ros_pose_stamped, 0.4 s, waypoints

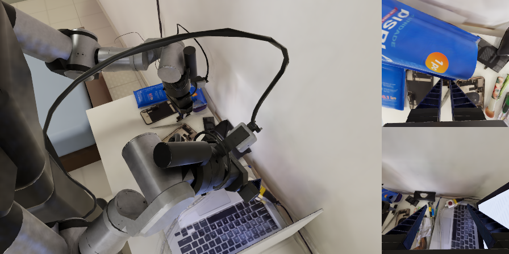R 438 -220 224, 79 12 -60, 13 -99 -3, 103. L 430 127 18, 14 3 -99, 17 -99 0, 19. Camera 200 -414 761, 26 52 -81, 90 -44 0
right_pose: {position: {x: 0.4376, y: -0.2204, z: 0.2237}, orientation: {x: -0.894, y: -0.054, z: -0.443, w: 0.042}}
right_gripper: {position: 0.1034}
left_pose: {position: {x: 0.4305, y: 0.1268, z: 0.0185}, orientation: {x: -0.994, y: -0.086, z: -0.071, w: 0.007}}
left_gripper: {position: 0.0187}

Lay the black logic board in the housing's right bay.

left_pose: {position: {x: 0.4085, y: 0.1229, z: 0.0357}, orientation: {x: -0.947, y: -0.315, z: -0.067, w: -0.004}}
left_gripper: {position: 0.0058}
